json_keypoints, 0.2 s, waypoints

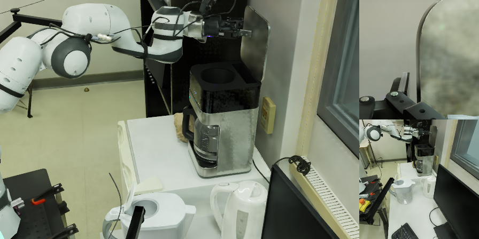R 909 92 481, 76 -64 2, -65 -76 1, 84. Camera 130 -1089 1005, 34 78 -53, 92 -40 0
{"arm": {"points": [816.9, 169.5, 478.5, 942.1, 131.7, 480.6, 875.2, 52.5, 481.3]}}

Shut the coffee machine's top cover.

{"arm": {"points": [812.9, 167.7, 495.6, 937.3, 127.6, 494.6, 869.2, 49.7, 495.2]}}
